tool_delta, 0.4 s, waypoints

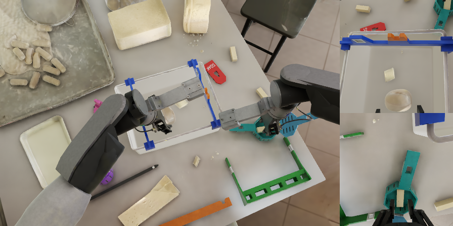R 268 914 281, 7 100 1, -16 0 99, 24. L -21 888 305, 25 92 29, 40 18 -90, 70. Camera 968, 0 94 33, 100 0 0

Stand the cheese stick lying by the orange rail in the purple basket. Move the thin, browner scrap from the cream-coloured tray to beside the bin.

R501499538500500500501 L500500544502499496501
